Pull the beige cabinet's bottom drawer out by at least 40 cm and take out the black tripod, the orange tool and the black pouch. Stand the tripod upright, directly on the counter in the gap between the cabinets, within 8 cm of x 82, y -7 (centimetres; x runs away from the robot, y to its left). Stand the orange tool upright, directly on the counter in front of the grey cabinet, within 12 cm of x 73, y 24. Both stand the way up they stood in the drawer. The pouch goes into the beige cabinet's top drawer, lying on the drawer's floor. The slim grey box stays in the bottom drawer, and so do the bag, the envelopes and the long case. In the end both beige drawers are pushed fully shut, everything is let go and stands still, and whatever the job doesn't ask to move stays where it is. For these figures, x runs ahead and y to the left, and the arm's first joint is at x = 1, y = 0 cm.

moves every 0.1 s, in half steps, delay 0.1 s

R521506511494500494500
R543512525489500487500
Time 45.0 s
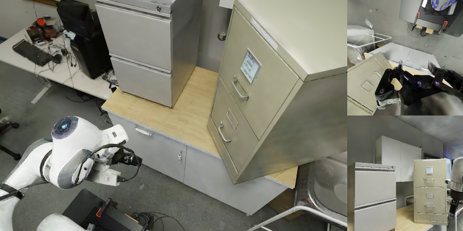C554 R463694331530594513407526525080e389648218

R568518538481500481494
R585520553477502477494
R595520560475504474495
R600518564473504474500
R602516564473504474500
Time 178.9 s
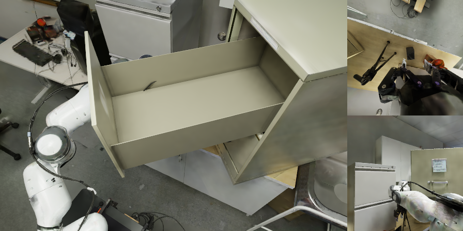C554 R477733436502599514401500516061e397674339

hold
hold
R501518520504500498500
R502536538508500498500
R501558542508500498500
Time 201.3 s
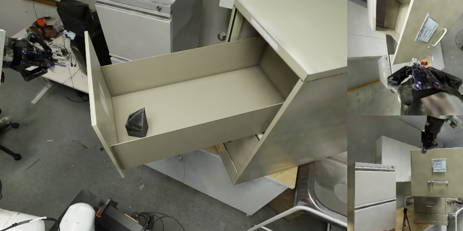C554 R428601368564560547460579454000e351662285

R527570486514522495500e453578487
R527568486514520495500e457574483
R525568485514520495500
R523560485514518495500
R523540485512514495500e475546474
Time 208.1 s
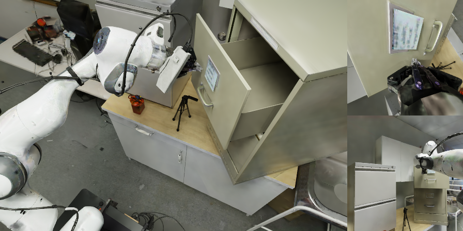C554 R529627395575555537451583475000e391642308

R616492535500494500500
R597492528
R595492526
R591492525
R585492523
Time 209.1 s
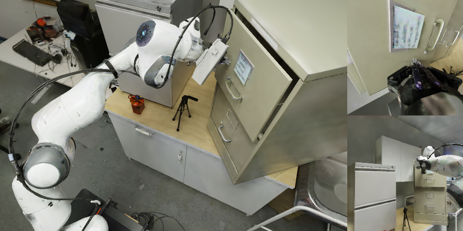C554 R553626403574555539451584475000e416641315

R536498502
R536502502
R536504500
R538504500
R538506500
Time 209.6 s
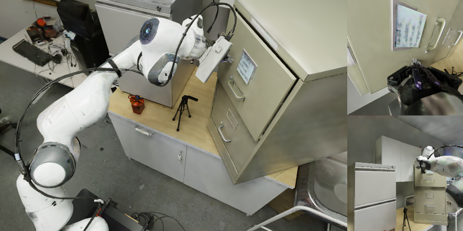C554 R555625404574555539451584475000e420642316

R538506500
R538506498
R538508498
R540508498
R540508498
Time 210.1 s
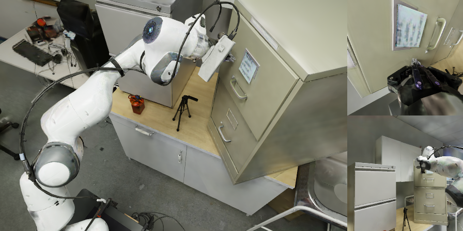C554 R557625405574555540451584475000e422642316

R538508498
R534510496
R503510488496500498514
R473512478496500498509
R473512478496500498506
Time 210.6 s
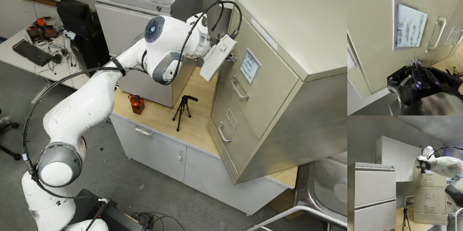C554 R558624405574554540451584476007e422642316

R452518471496500500514
R446522469494500502516
R444524465494500504514
R460524470496500504506
R470522472496500504534
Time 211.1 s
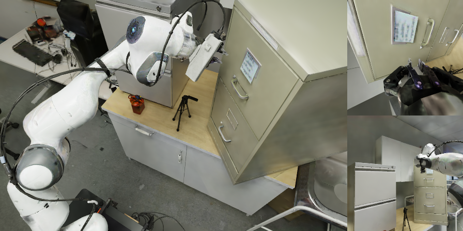C554 R547622403574553541453585476025e412640313

R478520473496500502534
R482516473496502502531
R481514475496502500523
R485512479494502500514
R487512479494502500506
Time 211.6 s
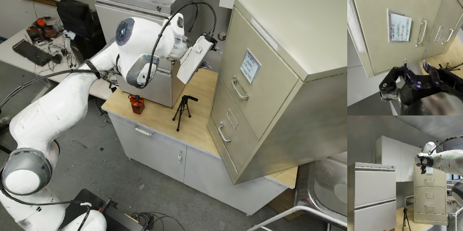C554 R540622400573554541452584476056e405639310

R491512479494502500500
R491512479494502500500
R491512479494502500500
R495512482494502500500
R499514484494502500500
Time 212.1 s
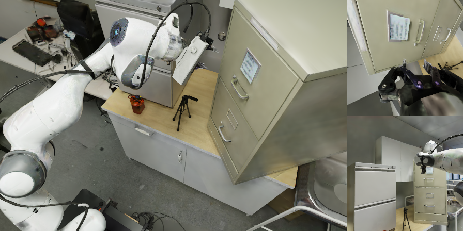C554 R537621399573554542452584476059e403638309

R503514484494502500500
R505516484494504500500
R507514484494502500500
R507514486494502500500
R505512488494502500500e493510514
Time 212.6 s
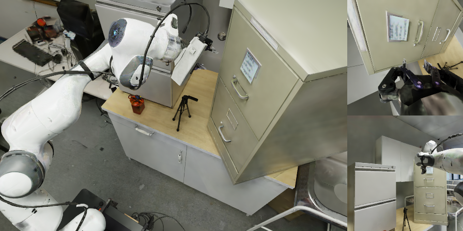C554 R537622399573554541452584476059e401639308

R502508492
R500504496
hold
hold
hold
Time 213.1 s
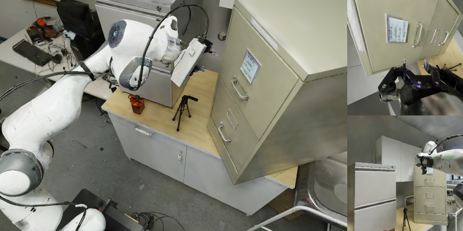C554 R537623397574554539452584474059e400640310

hold
hold
R500496502
R498496504
R498496504
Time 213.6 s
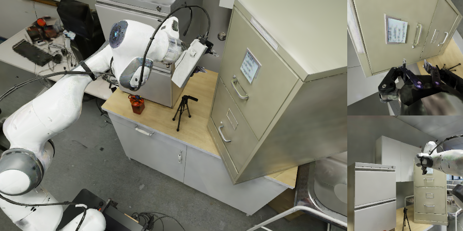C554 R537623397574555539452584474059e400640310

R500498504
hold
hold
hold
hold
R492498502500500500521
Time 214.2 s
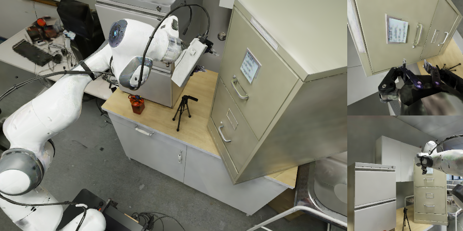C554 R537623397574555539452584474059e401640310

R484496499500500500521
R480496497500500500518
R476494493502500500510
R473494490
R471496488
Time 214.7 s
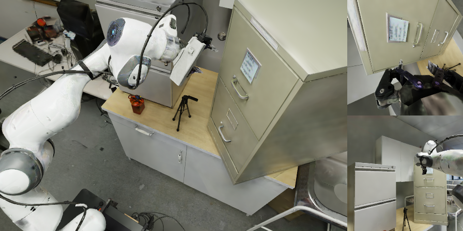C554 R536622398574555539452584474080e400640310

R473500486
R479504487
R487508487
R491508487
R493508488
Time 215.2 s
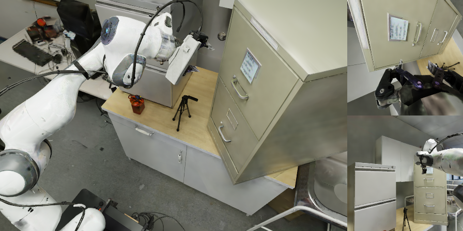C554 R533620397574554540452584474080e398640309

R493508490
R493508490
R492506492
R494504496
hold
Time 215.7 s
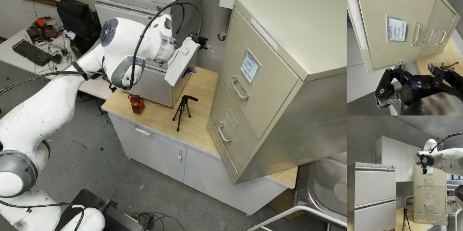C554 R532621396574555540452584474080e397640309

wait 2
R504496500
R504496502
R504496502
R504496502
R504496502
R502496502
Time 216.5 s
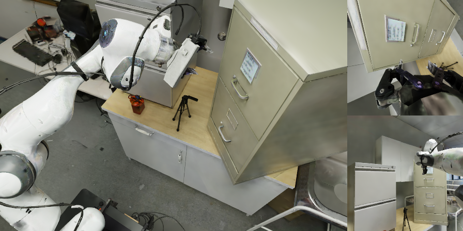C554 R532622396574555540452584474080e396640308

hold
hold
hold
hold
hold
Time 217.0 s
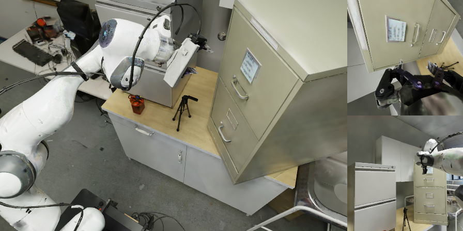C554 R532621396574555540452584475080e396640308

hold
hold
hold
hold
hold
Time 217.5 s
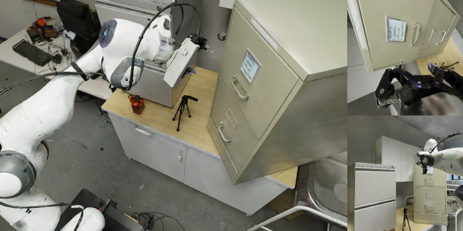C554 R532621396574555540452584475080e396640309

hold
hold
hold
hold
hold
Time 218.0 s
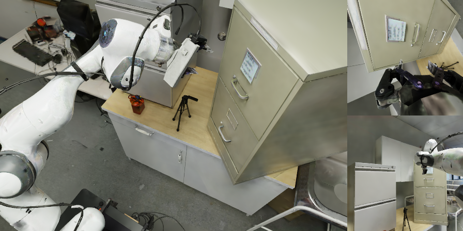C554 R532621396574555540452584475080e396640309

done
